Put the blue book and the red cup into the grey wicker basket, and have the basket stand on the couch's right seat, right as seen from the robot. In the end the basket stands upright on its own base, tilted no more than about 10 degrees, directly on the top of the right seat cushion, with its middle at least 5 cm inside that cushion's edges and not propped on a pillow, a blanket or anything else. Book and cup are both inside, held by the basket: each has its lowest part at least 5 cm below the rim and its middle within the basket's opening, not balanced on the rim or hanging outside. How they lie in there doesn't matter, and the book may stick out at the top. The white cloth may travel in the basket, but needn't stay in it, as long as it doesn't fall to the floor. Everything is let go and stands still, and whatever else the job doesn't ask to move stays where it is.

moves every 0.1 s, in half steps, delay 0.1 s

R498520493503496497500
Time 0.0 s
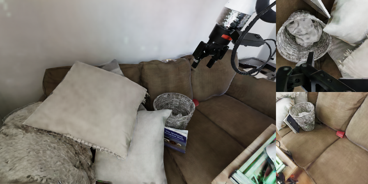C533 R573557384481597512410487459088e678468304

R497540489503492494500
R494576478508482488495
R491604472511476483495
R489624468514470480493
R488632466514468480500
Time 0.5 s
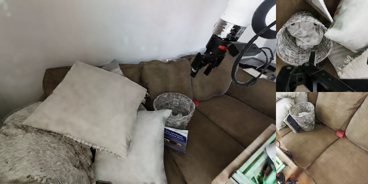C533 R572567380485598514413494452082e675467306

R488632466511468480494
R488632469511470480500
R486630471511472480493
R485630472512472481500
R484632476512474481494
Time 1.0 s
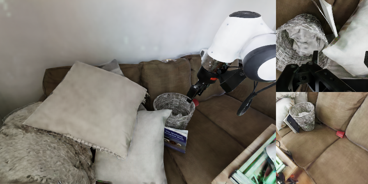C533 R571591372495598521425510434074e663465315

R482634478509474481500
R484632485506474481495
R477598492500484489500
R472600498498484490500
R473596511501484490500
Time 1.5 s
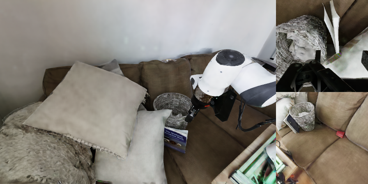C533 R572614368503595530441526423068e647466335

R479600519504484487500
R485590522502488489500
R485576522502490489500
R485554519504494493500
R486536517505496494500
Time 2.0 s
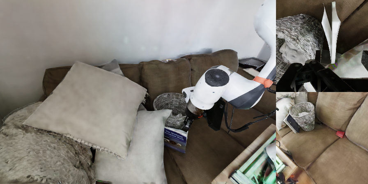C533 R571629370506595531451529418068e637474356

R489518514506498497500
R490506513507500498500
R492500514507500498500
R493498513507500498500
R493498513507500498500
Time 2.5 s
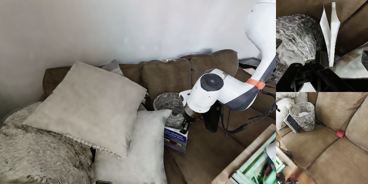C533 R570632370507595531453530417068e634477361

R495500514506500500500
R495500511
R497502506
hold
hold
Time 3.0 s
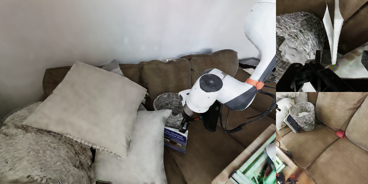C533 R569632372507594533454532418068e634477361

hold
hold
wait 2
R502516507497502500500
R503534514494502503500
R505570524487504507494
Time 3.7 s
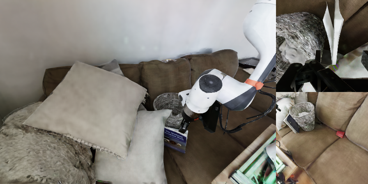C533 R569633373507594534453533418068e633479362

R504598528482504510494
R502622527480504509500
R501632523482504508500
R493620513485502505500
R486602503487502505500
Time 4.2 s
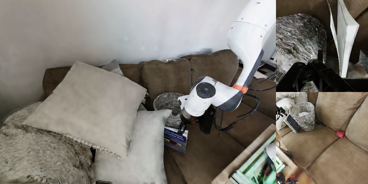C533 R573649381504595529451528417062e629489374

R481574496490500505500
R480552495493500504500
R481530494495500506500
R486518495495500506500
R489508495496500504500
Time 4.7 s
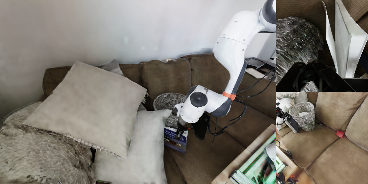C533 R572663382504596527450525417062e623500382

R491504495494500503500
R491500492494500503460
R493498490494500503460
R494498489494500503460
R494498489494500503460
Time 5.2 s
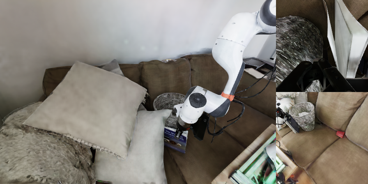C533 R572664383504596527450525417043e623502382

R495498490494500503462
R498498493497500503472
R498498496499500501483
R501498499500500500490
R501498499500500500490
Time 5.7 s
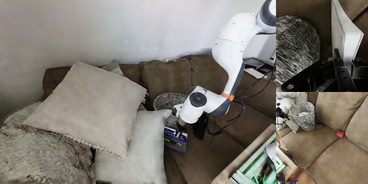C533 R571664382503597525450523416010e623501382

R501498499500500500490
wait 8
R513488493499502499490
R524478487497502497490
R558456464493508490490
R593436445490512485490
R596398445487514479490
R589366449487514476490
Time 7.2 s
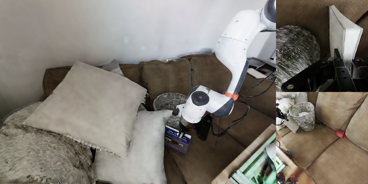C533 R576661377507598521446521418011e625497379

R563336471488512478490
R544322497491510478490
R536318517495508485490
R535320524495506490490
R539324526496506496490
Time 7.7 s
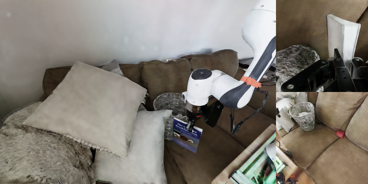C533 R580635370518598506438516423010e638478364

R546328527496506499490
R548328528499506501490e565448212
R543324524497506503490e569474228
R534318532497508506490e572494269
R524318536495508509490
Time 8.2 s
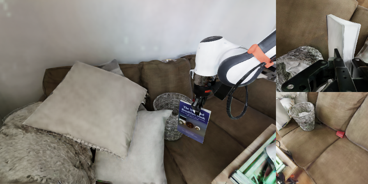C533 R583607373515599496430508429010e650465330

R517340560495508520490
R511364582491510530490
R509400607490510537490
R507428621488510539490
R503460632489508541490
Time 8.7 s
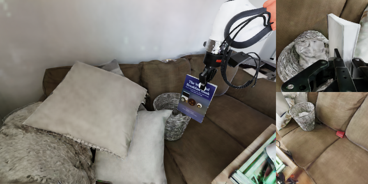C533 R586581389498600496423496436010e660466310

R496480644490508543490
R491506650490508543490
R488524653490508543490
R485534639490506537490
R481536625491504533490
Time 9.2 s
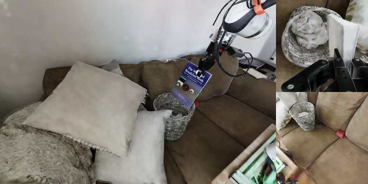C533 R589579414471596496421474444010e660464322

R480528600494502527490
R477518580495500523490
R478508559496498519490
R480500544498496514490
R483496530498496511490
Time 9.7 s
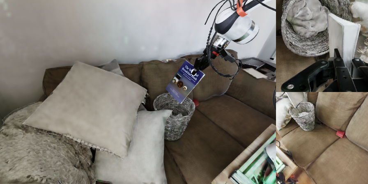C533 R589584429459591495423463448010e657464338

R485494522497496509490
R486494515499496507490
R488494513499494507490
R489494512499494507490
R489494512499494507490
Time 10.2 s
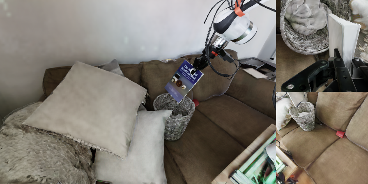C533 R588584430458590495423461448010e657465341

R490496510499496504490
R492498506
R493498499
R494498495
R497498494
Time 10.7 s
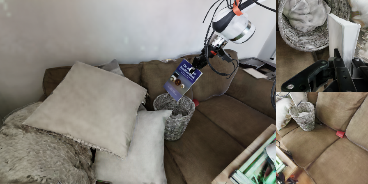C533 R587584432456589495425460447010e657465343

R500498494
R503498497
R503498497
hold
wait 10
R503502497
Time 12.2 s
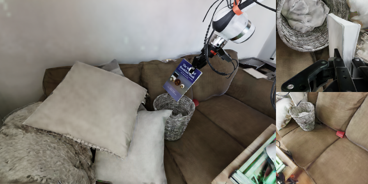C533 R586584432455589494426459447010e657465342

R503502497
R503502497
hold
hold
hold
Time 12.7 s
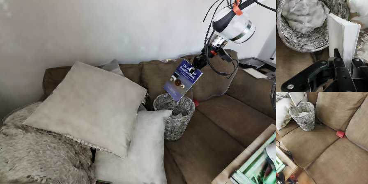C533 R587584431456589494425460447010e657465343

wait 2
R503518503496500502490
R506536505493500502490
R512568511487498505490
R515598517483496506490
R516620521480494509490
R515630528479494511490
R510632534479494511490
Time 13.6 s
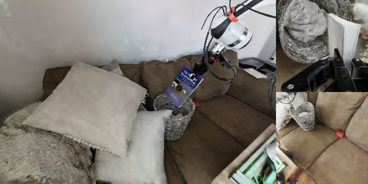C533 R591595430455588487426454451010e656467351

R505630538481494512490
R503630538481492512490
R504630537479492513490
R502618532482492513490
R502606530483494512490
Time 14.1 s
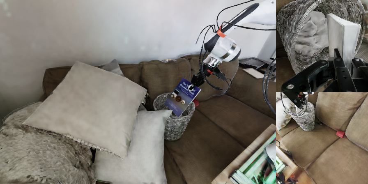C533 R595616433451584476428446457010e656476371

R498584526488494510490
R495568520490494507490
R493550516493494507490
R495538511495492506490
R497528506496492504525
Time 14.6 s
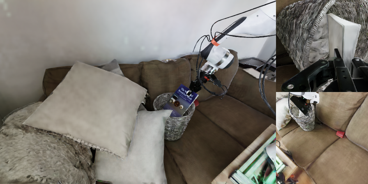C533 R595628436448580470430440461010e656485383

R499524504499492504525
R500522503500492503525
R501522499499494501515
R501524499499494501505
R501524496499494501500
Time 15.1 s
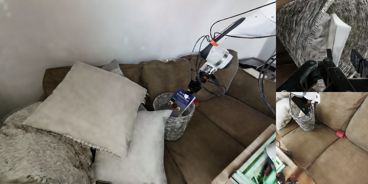C533 R595628437447579470431439460036e656486385

R501524499499494501500
R501520499
R501514499
R500506500
hold
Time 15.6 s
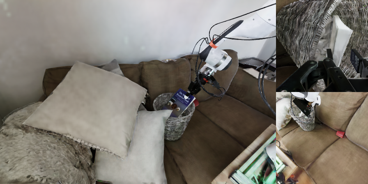C533 R595631437447579468433438459035e656488387

R499496499
R499496499
R500496497
R500496497
R500496497
R500496497
R500496497
R500496497
R500496497
R500496497
R500496497
R500496497
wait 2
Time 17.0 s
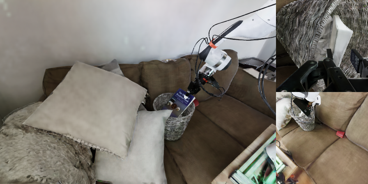C533 R595631437447579467433438459035e656489387

hold
hold
hold
hold
hold
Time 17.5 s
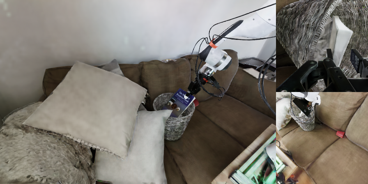C533 R595631437448579467433438459035e656488386

hold
R514484511
R529468519
R558446538501504499500
R584428551500508500500
R605450566506526500512
R616482576508542500512
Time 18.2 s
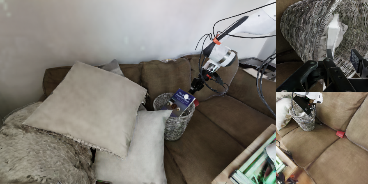C533 R602624442447580470431440460037e659485384

R620516574510554501519
R617540574513560501510
R614554574516560501519
R611558577517560499510
R607568579518560498519
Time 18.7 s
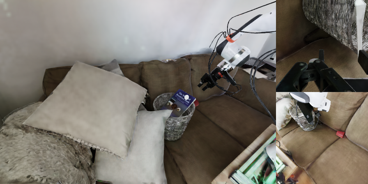C533 R624625456442581496420442483063e666483382

R602576582518560498509
R593590579516558498514
R587602582513556501506
R581620589510552507505
R575634595509552511500
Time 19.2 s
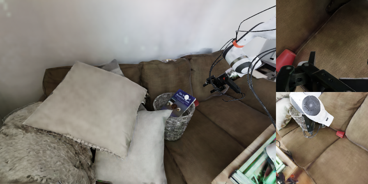C533 R643636470447580527420442513083e673491389

R569652595507550513500e554646595
R562664594505550513500e547660591
R557672592503548511500
R552676588503548508500
R555680585503548508500
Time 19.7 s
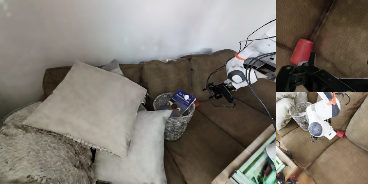C533 R652655482449574543433434534083e680509400

R556682580503548508500
R553668572503542506500
R550652564503538503500
R541626550503530503500
R535604539503524500500
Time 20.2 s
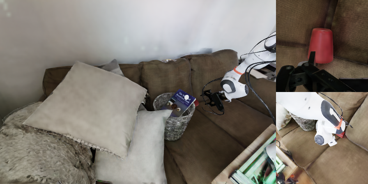C533 R659680495457570558452429550083e683534408

R529582527503516497500
R523568519501512496500
R520554511500508494500
R516546504498504493500
R511542497498504493500
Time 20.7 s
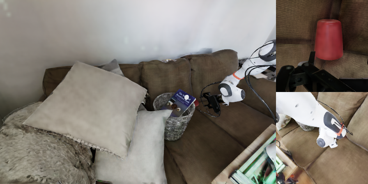C533 R661686499460568561456427552083e683543408

R510540493498502493500
R510540490497502494500
R510540490497502492500
R510538490498502493500e486526503
R507528493498500493500
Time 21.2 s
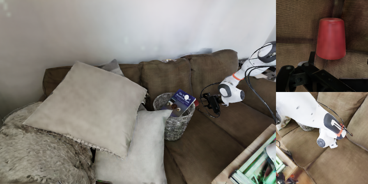C533 R662689499461569562456427553083e683545409

R504514498
hold
R503494506
R504492501
R503494497
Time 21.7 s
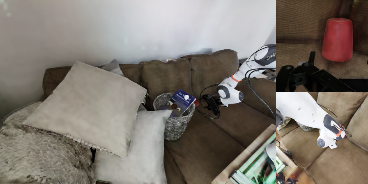C533 R662692499463570561454429553083e681548409

R501496496
R498496496
R498496496
R498496496
R498496496
R498496496
R498496496
R498496496
R498496496
R500494497
R499496499
hold
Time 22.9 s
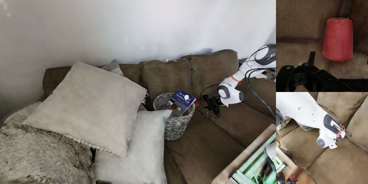C533 R662691499463570561454429553083e681548409

hold
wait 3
R498506511
R492514520
R483526539
R475542556
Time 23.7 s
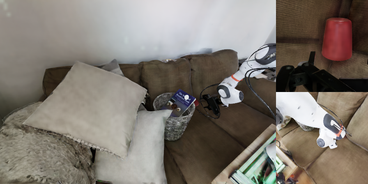C533 R662691500463570561455429554083e680549409

R467560565
R465574566
R469582562
R476582557
R485572551501500496495
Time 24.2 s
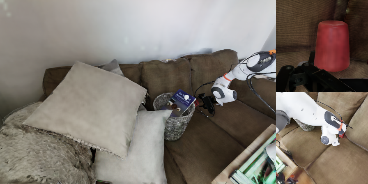C533 R656696508461570560456428554083e674559409

R490562546504502496495
R497550538504502496494
R501540531504502496500
R502532524
R503526520
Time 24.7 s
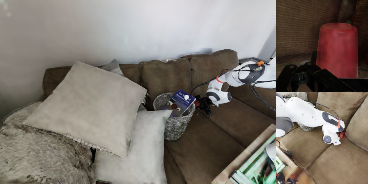C533 R653704513461570560456429555078e668572406

R503522514
R502520510
R500518508503498497460
R499516507503498497460e480534486
R499516507501498496460e480532486
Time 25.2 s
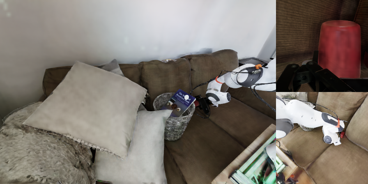C533 R654705514462570561456429555069e667575404

R495510509503498497460
R495508509504498498460
R495508506504498501460
R495508506
R495506506
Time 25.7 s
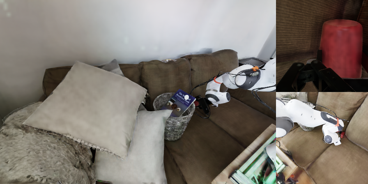C533 R654706515463571560455430555064e665575404

R495506506
R495506506
R495506506
R495506506
R495506506
R495506506
R495506506
R495506506
R495506506
R495506506
R503490491
R513474477
R525440450
R539408424
R535376404496498499460
R526352390491496497460
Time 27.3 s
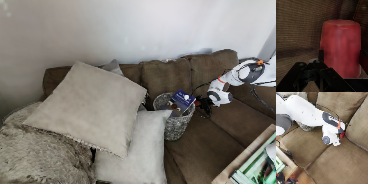C533 R657701511464570562456429554054e668567407

R494334390486494498460
R463324391481492496460
R500500500500500500467
R500500500500500500478
R513536512504502501488
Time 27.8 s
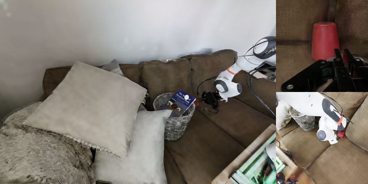C533 R658682501465574557455433559006e674540410

R516542507
R510524512
R505502521506500503500
R504488525507500501500
R502484524507500501500
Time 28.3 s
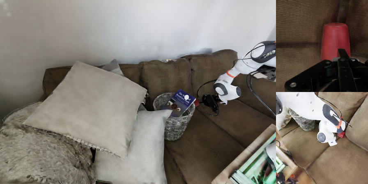C533 R659689499466575557455434561000e674544410

R501488517
R500494508
hold
hold
hold
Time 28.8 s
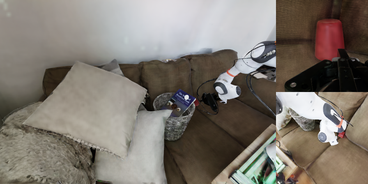C533 R660687502466574558456432559000e674544410

hold
hold
hold
hold
hold
